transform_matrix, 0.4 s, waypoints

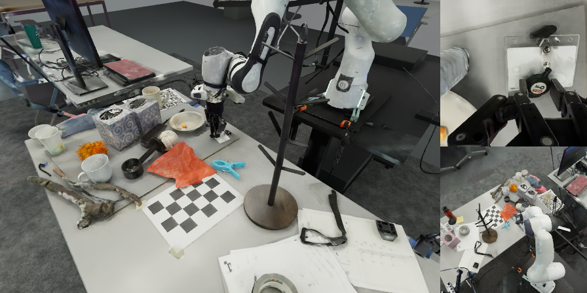R 506 -306 35, -1 -2 -100, 24 97 -2, 32. Camera 1091 308 657, -55 -54 -64, -71 71 0
matrix: -0.970 0.241 -0.006 0.506 0.241 0.970 -0.016 -0.306 0.002 -0.017 -1.000 0.035; gripper: 0.032

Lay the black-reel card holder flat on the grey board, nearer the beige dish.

matrix: -0.972 0.233 -0.004 0.510 0.233 0.972 -0.002 -0.306 0.003 -0.003 -1.000 0.034; gripper: 0.000
